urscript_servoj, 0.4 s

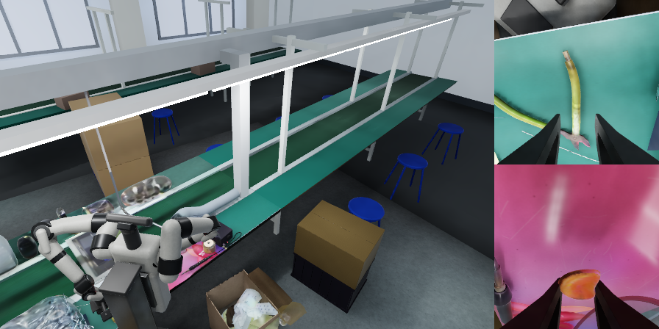R joints -59 16 -115 -110 -49 47 -61, 260 18 32, 30 -7 -95, 40 92 6, 27. L joints -20 99 -125 -132 -85 36 -20, -56 223 46, 2 -5 -100, -69 72 -5, 29. Camera -748 -570 1439, 83 12 -55, 15 -99 0
servoj([-1.0314, 0.2761, -2.0091, -1.9271, -0.8533, 0.8273, -1.0600]) # right
rq_move(178) # right
servoj([-0.3417, 1.7324, -2.1735, -2.3054, -1.4770, 0.6349, -0.3576]) # left
rq_move(172) # left

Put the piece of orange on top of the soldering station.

servoj([-1.0528, 0.3063, -2.0224, -1.9530, -0.8536, 0.8261, -1.0601]) # right
rq_move(176) # right
rq_move(169) # left
